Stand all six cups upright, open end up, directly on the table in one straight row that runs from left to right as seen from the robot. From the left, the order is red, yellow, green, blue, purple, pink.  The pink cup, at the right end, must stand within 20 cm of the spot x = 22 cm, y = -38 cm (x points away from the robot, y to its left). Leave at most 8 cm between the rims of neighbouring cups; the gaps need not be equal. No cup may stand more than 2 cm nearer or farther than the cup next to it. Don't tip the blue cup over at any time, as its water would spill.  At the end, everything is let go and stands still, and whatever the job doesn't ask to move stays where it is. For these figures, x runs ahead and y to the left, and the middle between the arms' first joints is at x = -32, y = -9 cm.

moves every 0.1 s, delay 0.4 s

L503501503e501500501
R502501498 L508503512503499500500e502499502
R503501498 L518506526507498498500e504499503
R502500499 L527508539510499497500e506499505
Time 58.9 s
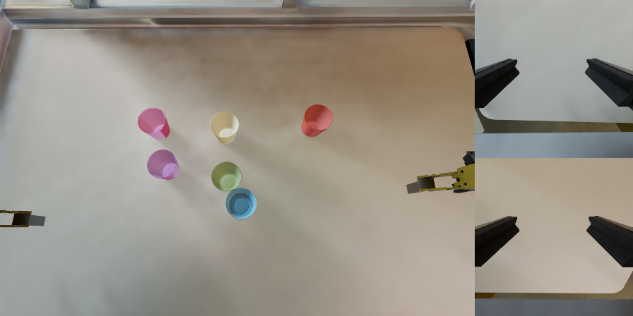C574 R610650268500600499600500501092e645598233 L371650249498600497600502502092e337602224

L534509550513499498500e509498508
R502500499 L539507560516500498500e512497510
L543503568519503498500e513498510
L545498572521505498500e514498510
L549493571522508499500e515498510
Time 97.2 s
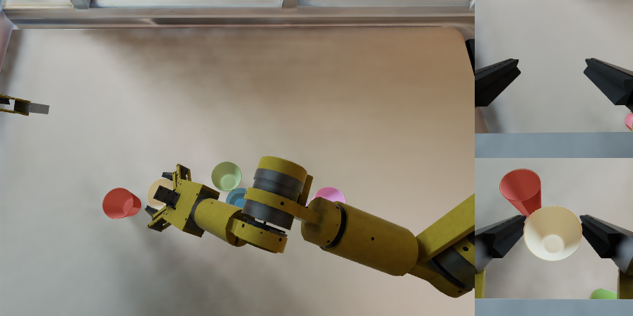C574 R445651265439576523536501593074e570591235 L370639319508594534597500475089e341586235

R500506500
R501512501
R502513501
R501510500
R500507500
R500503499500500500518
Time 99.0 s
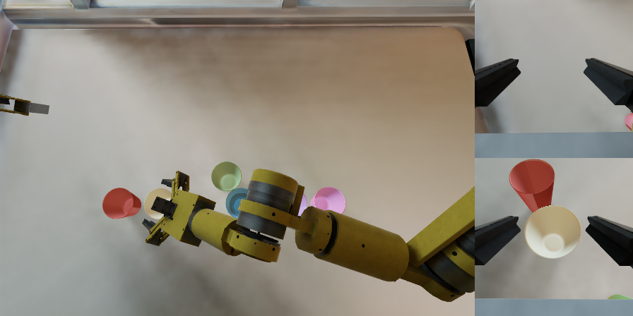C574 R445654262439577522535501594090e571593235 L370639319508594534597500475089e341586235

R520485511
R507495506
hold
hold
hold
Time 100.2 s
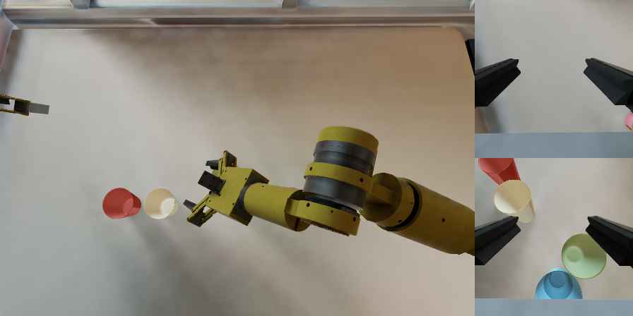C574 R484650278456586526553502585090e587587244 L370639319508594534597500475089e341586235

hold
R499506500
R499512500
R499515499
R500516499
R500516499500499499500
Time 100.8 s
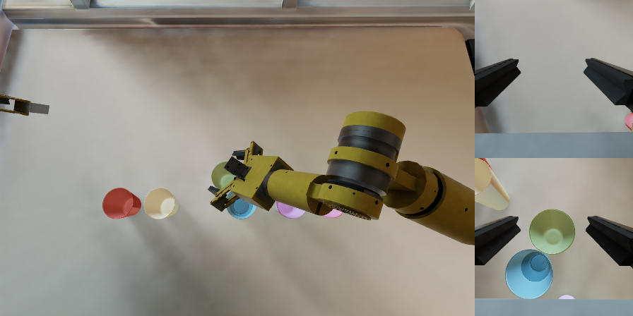C574 R486650280457586527555501584090e592587245 L370639319508594534597500475089e341586235

R500513499
R500506498500500499472
R500502499500500500472
R499500500500500500480
R500500500500500500490
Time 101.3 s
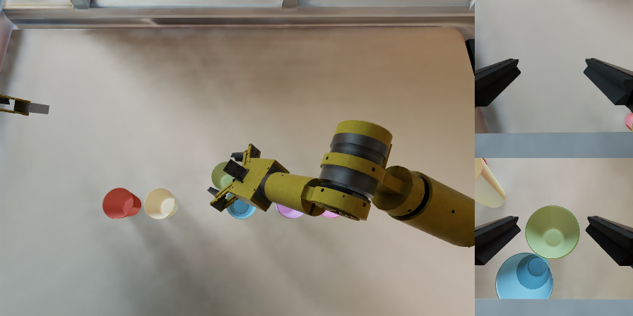C574 R486656280457586527554501584090e592589244 L370639319508594534597500475089e341586235

R499500499500500500490
R500500500500500500490
R500489500
R500478500
R496466495
R491454492
R488449489
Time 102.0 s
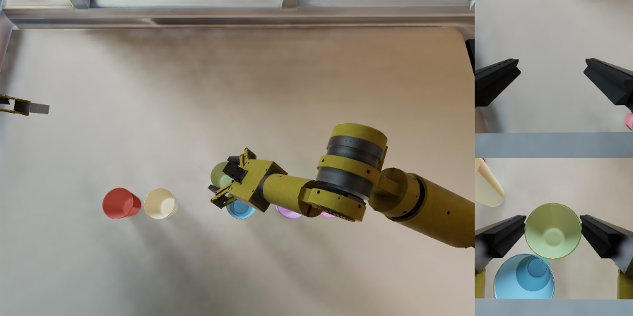C574 R486657279458586527555501584074e591588244 L370639319508594534597500475089e341586235

R488449489
R488449489
R488449489
R492469493
R496489498
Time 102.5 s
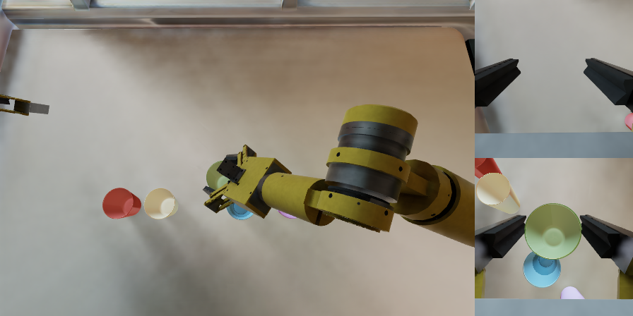C574 R484639275458587527555500584074e587580246 L370639319508594534597500475089e341586235

hold
hold
hold
R494519497e497511498
R480558487500498500490e492534491
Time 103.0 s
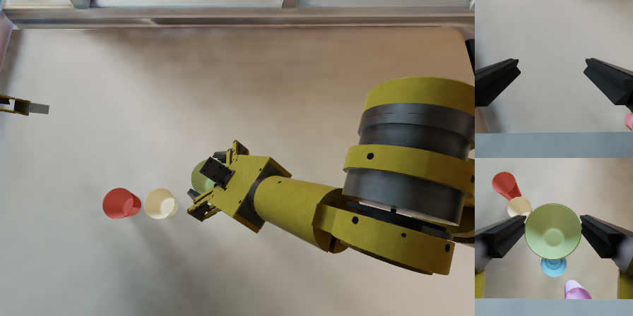C574 R480622272457586528554500584074e581572246 L370639319508594534597500475089e341586235

R472588471499495500490e489551484
R478576466498495499490e491545484
R491537479498497499490e495522491
R497510492
hold
hold
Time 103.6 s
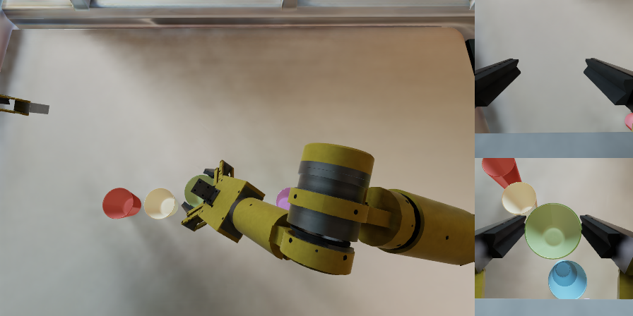C574 R472646266456586526551500586074e579582243 L370639319508594534597500475089e341586235

hold
R500505500
R501512500
R501512499
R501509499
R500506499
R500504500501500500518
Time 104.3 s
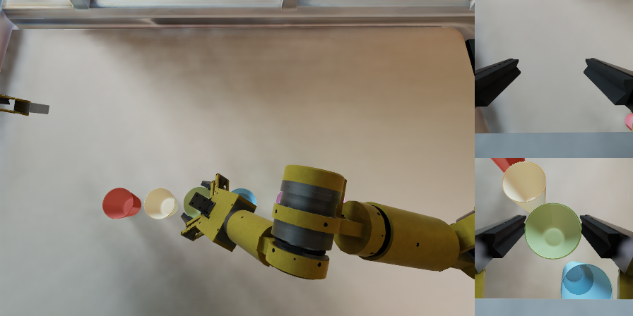C574 R470653262455586524549501587074e578587241 L370639319508594534597500475089e341586235

R500501500501500500518
R500500499500500500514
R500500500
hold
hold
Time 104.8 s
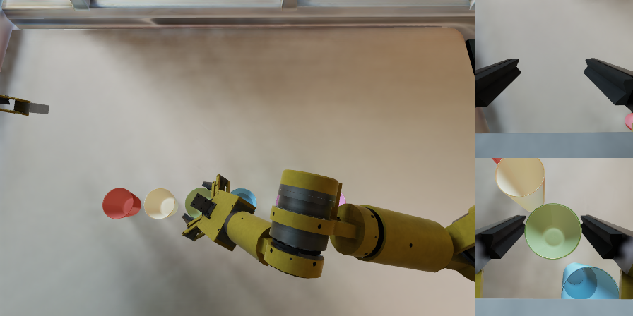C574 R470656262456586525550500587081e578589240 L370639319508594534597500475089e341586235

hold
R500489500
R500478500
R500471500
R500466501
R507459497
R515454492
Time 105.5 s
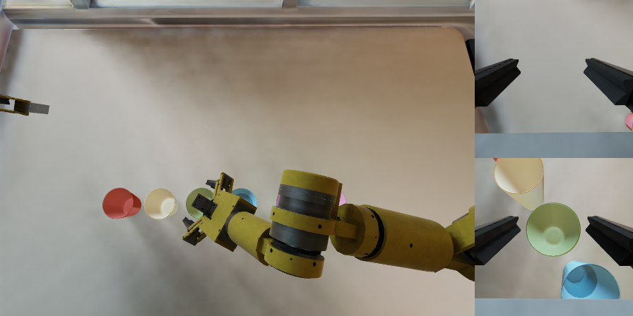C574 R471655262456587525550501587090e578588241 L370639319508594534597500475089e341586235

R527456487
R535460483
R539462482
R539462482
R523477491
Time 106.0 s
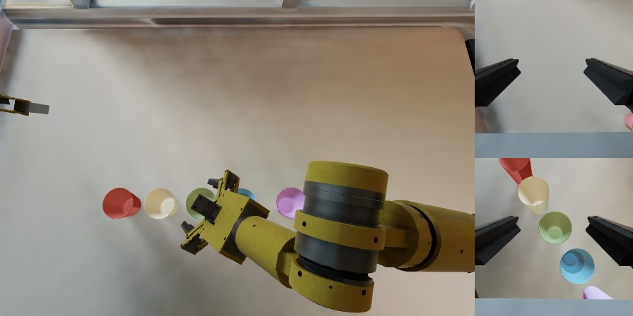C574 R476636258456587524550501587090e579578244 L370639319508594534597500475089e341586235

R506492501
hold
hold
hold
hold
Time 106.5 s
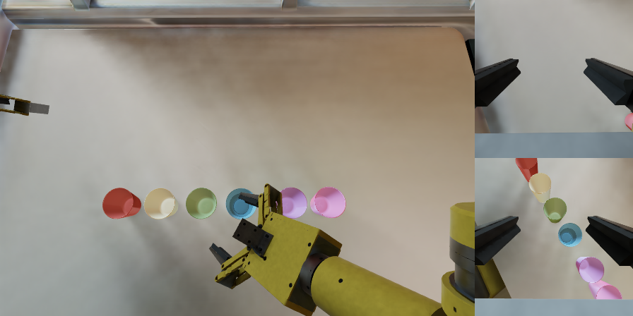C574 R492620250456586525549500587090e588570248 L370639319508594534597500475089e341586235

hold
hold
hold
hold
hold
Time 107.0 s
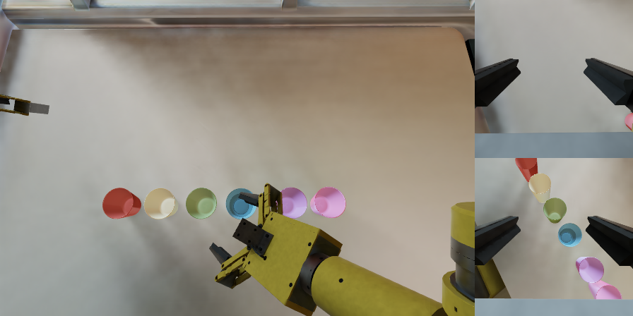C574 R492619250456586525549500587090e588570248 L370639319508594534597500475089e341586235

hold
hold
hold
hold
hold
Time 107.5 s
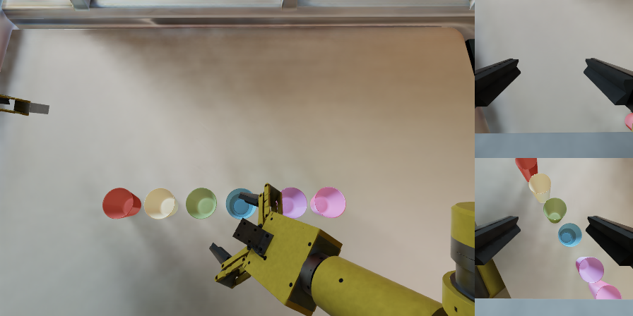C574 R492619250456586525549500587090e588570248 L370639319508594534597500475089e341586235

done
